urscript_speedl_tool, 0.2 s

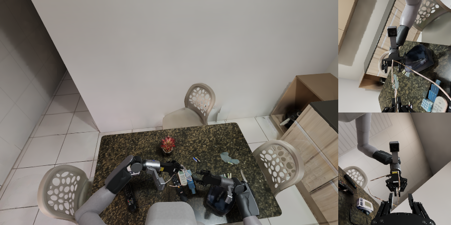R 152 937 386, -93 -36 8, 34 -77 53, 35. L 66 935 428, 92 39 8, -31 83 -47, 4. Camera 1224, 0 73 68, 100 0 0

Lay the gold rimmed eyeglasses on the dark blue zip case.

speedl(in_tool([-0.006, -0.005, 0.083, -0.01, 0.20, 0.09]), a=5) # right
rq_move(132) # right
speedl(in_tool([0.000, 0.000, 0.000, 0.00, 0.00, 0.00]), a=5) # left
rq_move(255) # left
